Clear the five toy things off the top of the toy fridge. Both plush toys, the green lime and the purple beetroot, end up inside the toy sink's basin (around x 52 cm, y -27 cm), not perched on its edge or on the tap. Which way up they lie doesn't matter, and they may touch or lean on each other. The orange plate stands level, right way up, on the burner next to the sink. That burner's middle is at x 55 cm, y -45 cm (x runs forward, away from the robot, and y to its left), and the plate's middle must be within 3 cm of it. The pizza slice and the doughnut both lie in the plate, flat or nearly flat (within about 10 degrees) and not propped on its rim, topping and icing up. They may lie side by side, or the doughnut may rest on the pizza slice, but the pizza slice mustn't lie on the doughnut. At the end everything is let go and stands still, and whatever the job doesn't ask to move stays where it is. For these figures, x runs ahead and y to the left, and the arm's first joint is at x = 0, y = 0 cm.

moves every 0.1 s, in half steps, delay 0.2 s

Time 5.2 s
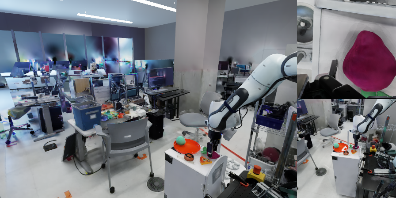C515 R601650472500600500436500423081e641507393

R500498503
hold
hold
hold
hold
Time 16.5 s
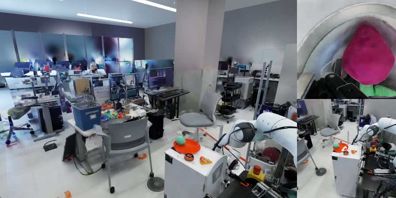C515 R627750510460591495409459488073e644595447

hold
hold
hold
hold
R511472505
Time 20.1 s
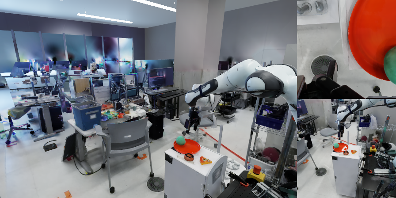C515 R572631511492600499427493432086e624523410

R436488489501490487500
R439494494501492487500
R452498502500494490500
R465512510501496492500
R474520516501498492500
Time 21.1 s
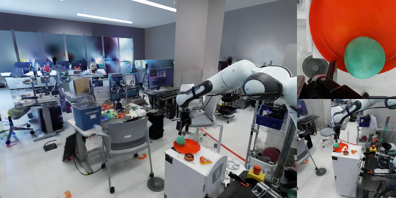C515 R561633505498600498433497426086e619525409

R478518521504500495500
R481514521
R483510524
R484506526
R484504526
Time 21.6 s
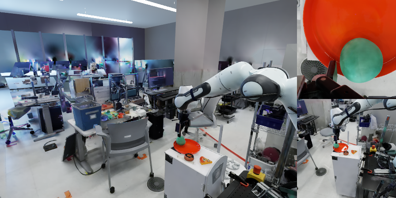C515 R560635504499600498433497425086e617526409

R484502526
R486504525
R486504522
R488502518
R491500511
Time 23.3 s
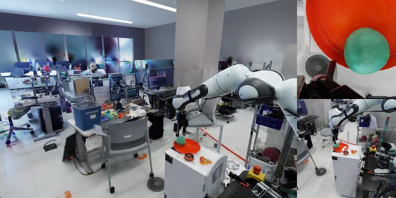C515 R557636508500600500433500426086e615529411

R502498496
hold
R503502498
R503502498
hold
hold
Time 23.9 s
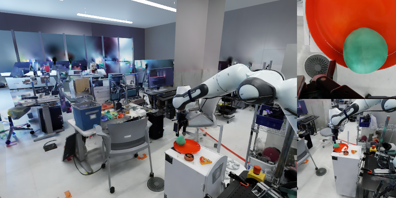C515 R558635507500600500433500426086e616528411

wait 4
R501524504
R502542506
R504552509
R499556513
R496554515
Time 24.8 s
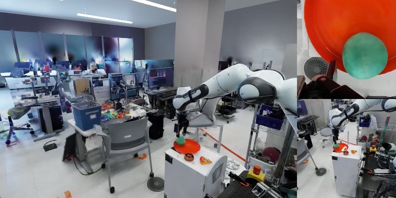C515 R559638506500600499432499426086e616529411

R493548515
R492542516
R492536516
R490528514
R490526514
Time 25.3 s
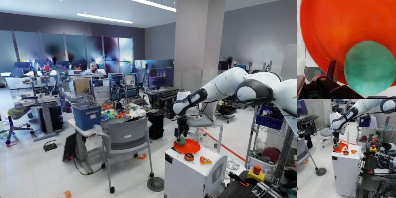C515 R560645506501600499432500426086e614531412

R490528514
R492530513
R492528513
R492524513
R489518513
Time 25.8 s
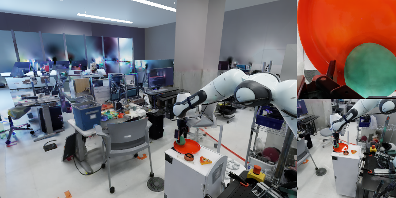C515 R560648507502600499432501426086e614532413

R489514513
R489514513
R491512511
R491510509
R493504507
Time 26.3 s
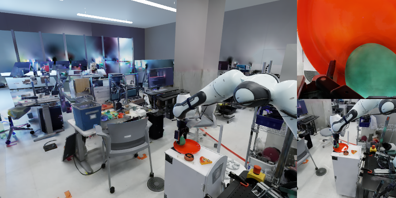C515 R559650507501600500433500426086e613533414

R495500506
R496496505
R498496504
hold
hold
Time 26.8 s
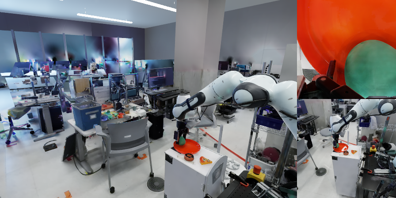C515 R558650508499600500433500426086e613534414

R503500498
R503502498
R502500496
hold
hold
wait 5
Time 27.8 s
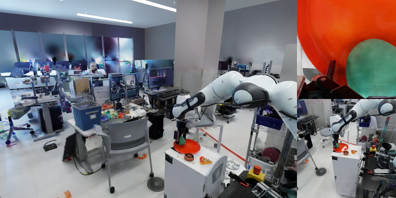C515 R558650508500600500433500426086e613534414

R500498500500500500460
R500500500500500500460
R500500500500500500460
R502500499500500500460
R502500499500500500460
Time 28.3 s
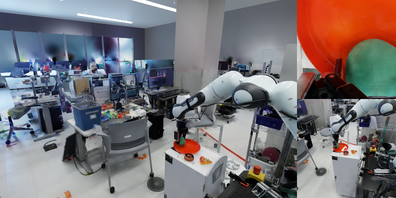C515 R558650508500600500433500426059e613534414

R502500499500500500460
R502500499500500500460
R502500499500500500460
hold
hold
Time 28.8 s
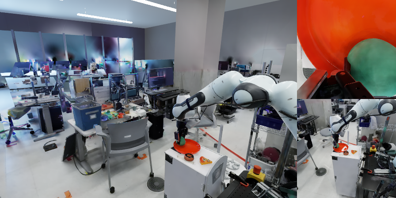C515 R559649508500600500433500426055e614532414

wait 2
R506466498500498500490
R512432499500496500490
R538422498500494503490
R562422498500492503490
R587436495500492503490
R575460489498494501490
R581474487498492501490
R584482484500492503490
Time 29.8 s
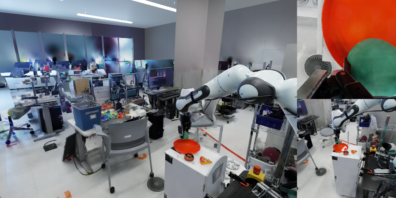C515 R568638510498600500436498424055e619527411

R594484485501490502490
R580484488502492503490
R582482491505492504490
R583480493505492504490
R593480493505490504490
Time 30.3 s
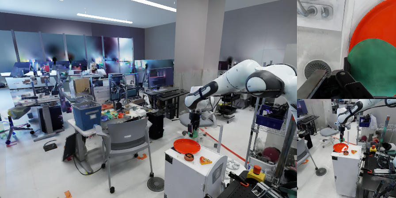C515 R582636509497600497438496421055e625521410

R577484495505492504490
R580482495505492504490
R583482496505492504490
R591482497507490503490
R575484499507492503490
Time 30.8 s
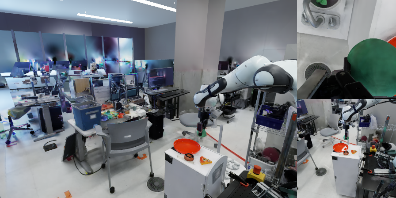C515 R597633509496600496442495419055e632517408

R579482498507492503490
R581482497507492503490
R589480498507490503490
R575484499507492503490
R578484499507492503490
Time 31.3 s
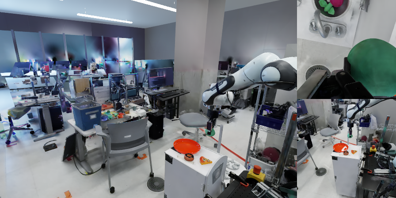C515 R612631509494600496445493416055e638514406

R582488498507492503490
R590488500508490504490
R574490501507492503490
R576502503508490504490
R574514504506488505490
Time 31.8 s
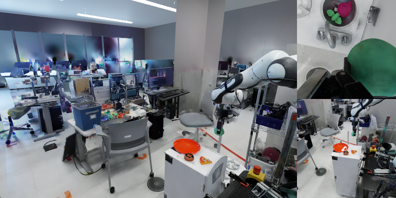C515 R629630508492600496450493414055e644512404

R582526506507486507490
R566522507506490505490
R554542511508488504490
R543560516508488504490
R540582518508484504490
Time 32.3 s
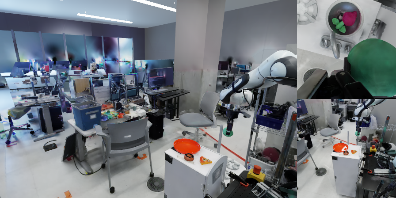C515 R641633508489599496456491411055e647512406

R533572519507488503490
R522582521507488503490
R509586523507488503490
R500596524508488504490
R500580524507490503490
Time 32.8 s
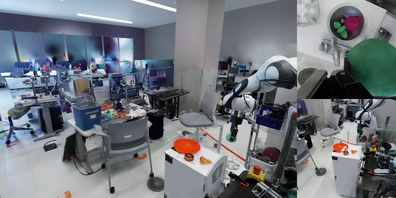C515 R646647508486599496464491407055e646516412

R498584526507490503490
R496586530507490503490
R491592533506488505490
R495578531507490503490
R496584532507490503490
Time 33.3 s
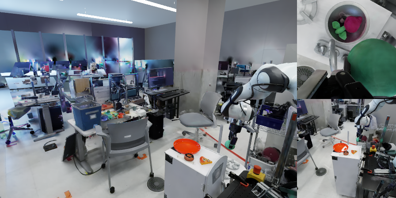C515 R645662509483598496470491405055e645523421

R494588533507490503490
R490596534506490505490
R493580532508492504490
R493584532508492504490
R491588533508490504490
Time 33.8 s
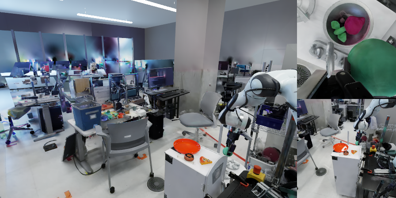C515 R644675510481598495476491403055e644530428

R490596534506488505490
R491582533506492505490
R491586533508492504490
R490590534508492504490
R487598534509490506490
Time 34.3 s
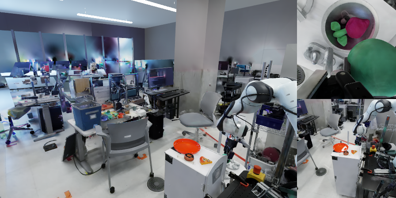C515 R642691511479598495483491402055e646541437

R490582531508492504490
R490588531506492505490
R490590531506492505490
R486596532509492506490
R488606531509494506490
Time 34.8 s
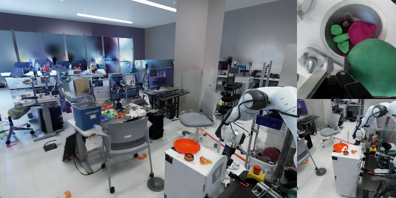C515 R641706513477597494489491401055e647553443

R486610529509496506490
R488600528508496504490
R488600528508498504490
R488600528508498504490
R488584528508500504490
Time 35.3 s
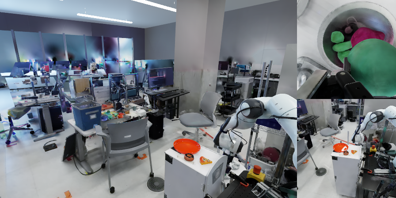C515 R639723513476597494493492401055e649567447

R490588527508500504490
R491586526507502503490
R493570525507502503490
R493568525507502503490
R493560525507502503490
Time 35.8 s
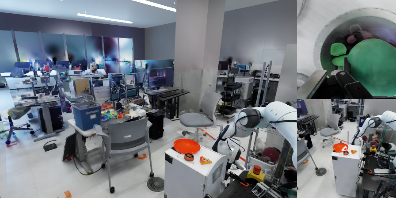C515 R638736513475597494494492400055e649579449

R495554523507502503490
R495548521507502503490
R497540520506502501490
R497534520506502501490
R497530520506502501490
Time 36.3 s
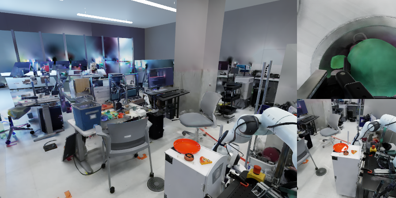C515 R637745514475597494494493400055e649588449

R495528518506502501490
R496528515
R496528515
R498522514
R498516514
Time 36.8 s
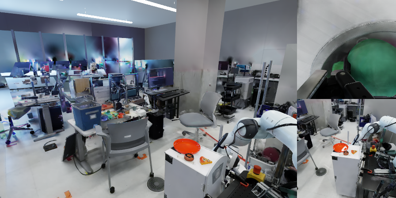C515 R637749514474597495494493400055e649593448

R499512513
R499508513
R498508511
R500506510
R500506507
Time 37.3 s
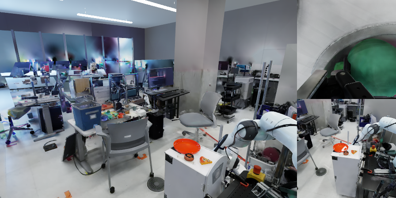C515 R637750515474597496495494400055e650595448

R500504503
hold
hold
hold
hold
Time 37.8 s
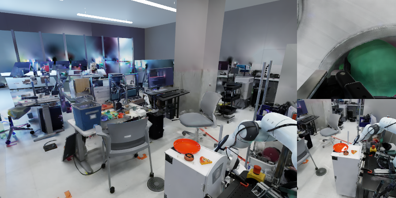C515 R637751516474596497494495400055e651596448

hold
R502498499500500500518
R502498499500500500518
R502498499500500500518
R502498499500500500512
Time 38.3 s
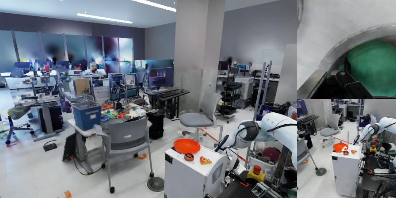C515 R636751516474596497493495400061e651596448

R506496505
R507494507
R507494507
R507494507
R507494507
R507494507
R507494507
R507494507
R511466505
R516436501
R520390498
R524354493
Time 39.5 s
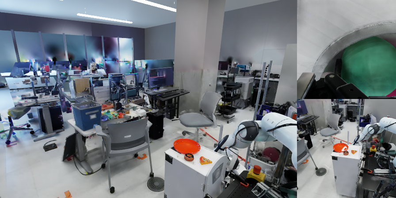C515 R636750515474596497493495400073e651592448

R516332474496500501500
R500324451491502501500
R488374438488500501500
R475378430486504500500
R470376430484508499500
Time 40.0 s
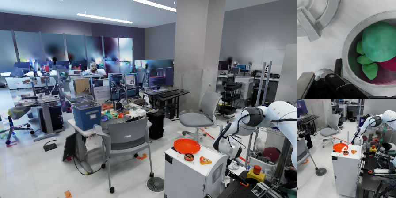C515 R642723523476597503491501400073e652572448

R461362434483512497500
R456344441485514496500
R451334444484516494500
R451334441484518494500
R452338439484520494500
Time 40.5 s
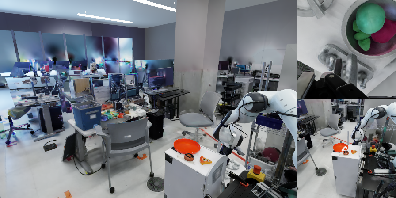C515 R638696522480598503481499402073e647548440

R452342436484520494500
R447350425483522493500
R441354417484522492500
R430366400484522492500
R420376387487522492500
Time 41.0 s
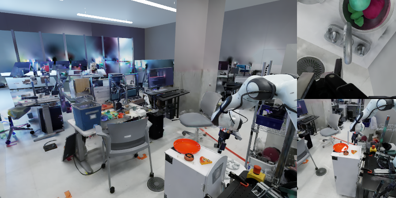C515 R631669520485599503468498405073e641530427

R440418401487516495500
R438432387488516494500
R435438377488518494500
R433450374488516494500
R429454372488514494500
